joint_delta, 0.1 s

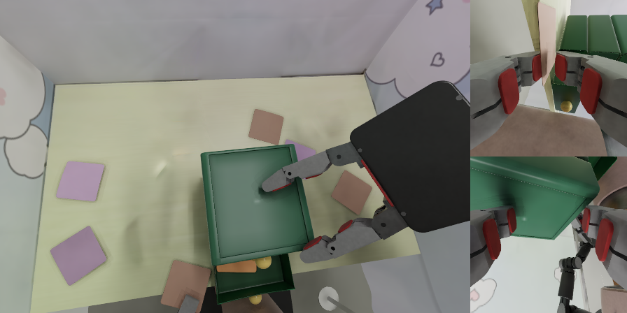R joints -46 104 -119 105 64 -119 -30, 274 -36 246, -26 61 -75, -94 -33 6, 106. L joints -71 -86 -70 -30 12 124 101, 109 154 8, 83 -50 -24, 20 -12 97, 22. Camera 285 102 629, 26 -14 -95, -11 -99 12

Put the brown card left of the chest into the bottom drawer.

R500500500500500500500499 L498499500493501504501487
